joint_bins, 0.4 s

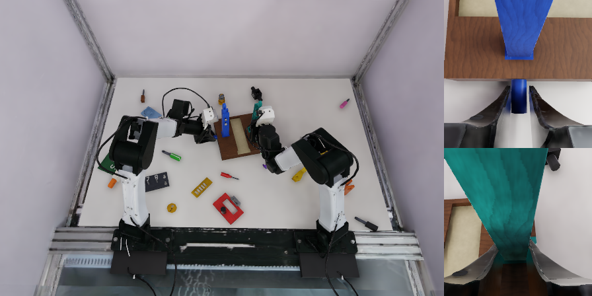R joints 32 117 45 57 21 8, 443 -88 62, 95 19 -24, 19 -98 -3, 24. L joints -15 121 68 0 51 43, 409 79 33, 18 -85 -50, -97 -22 4, 16. Camera -185 27 990, 49 1 -87, 1 -100 -1

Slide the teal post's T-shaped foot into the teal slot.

139 129 133 130 127 126 1 128 128 128 128 128 128 0
